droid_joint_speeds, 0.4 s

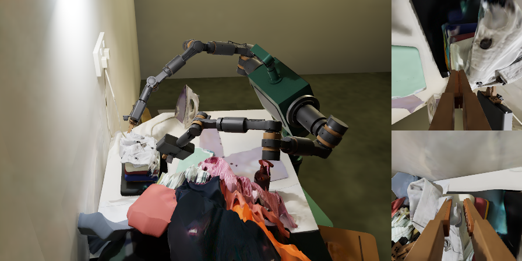R joints 40 90 109 41 35 26 -13, 762 -100 190, 59 52 -62, -5 -74 -67, 13. L joints -57 76 34 -71 -139 39 -107, 648 114 168, 34 -54 -77, 85 -19 50, 0. Camera 996 1472 1264, -28 -77 -56, -94 34 0

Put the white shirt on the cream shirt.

[0.00, 0.00, 0.00, 0.00, 0.00, 0.00, 0.00, 1.00, -0.09, -0.04, -0.03, -0.01, -0.02, 0.09, -0.01, 1.00]
